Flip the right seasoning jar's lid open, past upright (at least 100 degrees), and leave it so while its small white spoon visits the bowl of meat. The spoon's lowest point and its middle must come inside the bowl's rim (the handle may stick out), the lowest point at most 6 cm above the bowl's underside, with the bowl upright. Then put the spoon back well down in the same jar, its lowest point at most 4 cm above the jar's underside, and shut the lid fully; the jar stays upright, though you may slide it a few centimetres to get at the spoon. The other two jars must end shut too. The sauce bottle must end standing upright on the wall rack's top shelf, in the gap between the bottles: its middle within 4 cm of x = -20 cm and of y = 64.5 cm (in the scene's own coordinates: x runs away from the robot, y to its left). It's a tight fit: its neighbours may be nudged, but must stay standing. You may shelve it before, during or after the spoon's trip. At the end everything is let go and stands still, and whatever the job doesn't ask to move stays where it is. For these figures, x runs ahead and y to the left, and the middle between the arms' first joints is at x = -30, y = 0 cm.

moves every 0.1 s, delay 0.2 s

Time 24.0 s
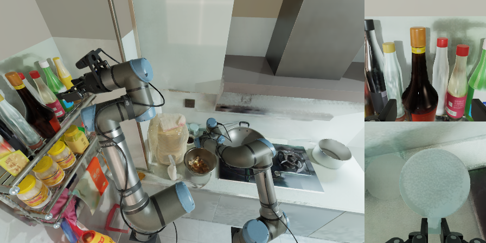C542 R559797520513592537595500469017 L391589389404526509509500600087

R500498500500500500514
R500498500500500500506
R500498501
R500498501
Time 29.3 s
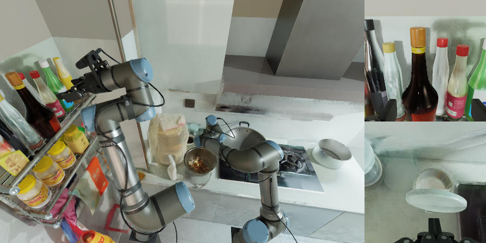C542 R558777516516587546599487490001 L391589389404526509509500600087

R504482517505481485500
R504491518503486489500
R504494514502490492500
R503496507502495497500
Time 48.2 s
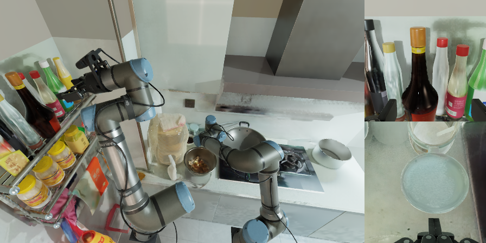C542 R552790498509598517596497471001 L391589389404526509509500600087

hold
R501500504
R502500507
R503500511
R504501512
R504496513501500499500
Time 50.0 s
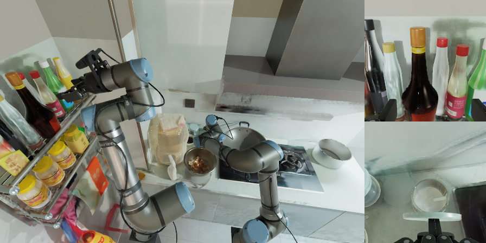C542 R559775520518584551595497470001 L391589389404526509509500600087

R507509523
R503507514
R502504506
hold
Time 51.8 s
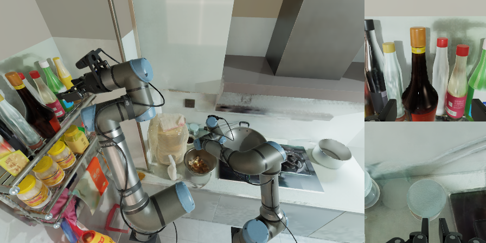C542 R559768511520583553596493474028 L391589389404526509509500600087

R493479463497495498540
R495484474497496498537
R498492488499498499525
R498496494499499500514
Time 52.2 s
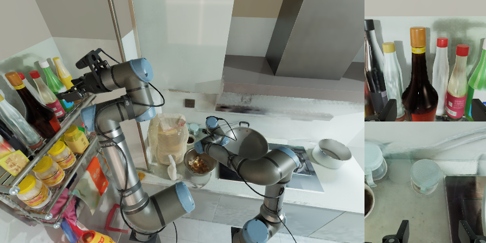C542 R556760497519584550598490481069 L391589389404526509509500600087

hold
hold
hold
hold
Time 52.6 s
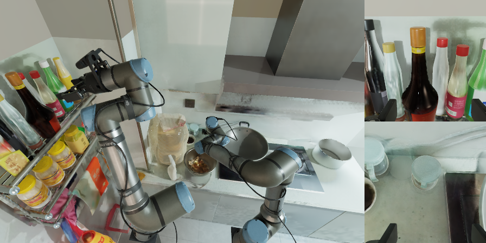C542 R556759495518585549598489483088 L391589389404526509509500600087

hold
hold
hold
hold
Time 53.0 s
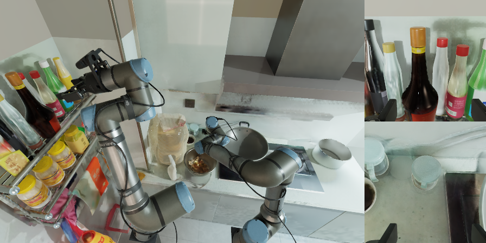C542 R555759495518585549598489482088 L391589389404526509509500600087

hold
hold
hold
hold
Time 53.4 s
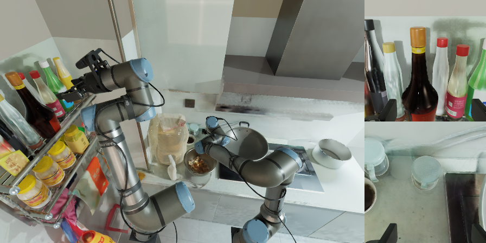C542 R555759495518585550598489482088 L391589389404526509509500600087

hold
hold
hold
hold
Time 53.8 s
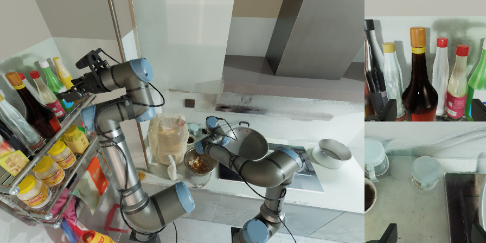C542 R555759495518585550598489482088 L391589389404526509509500600087

done
